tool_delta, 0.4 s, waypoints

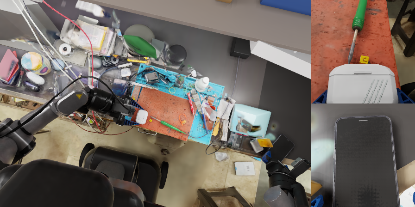R 529 932 -135, 40 80 44, 74 0 -68, 88. L -67 920 54, 79 56 -27, -29 -5 -96, 61. Camera 942, 1 99 12, 100 -1 0

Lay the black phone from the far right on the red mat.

R497500513501502501501 L498500502500500500458
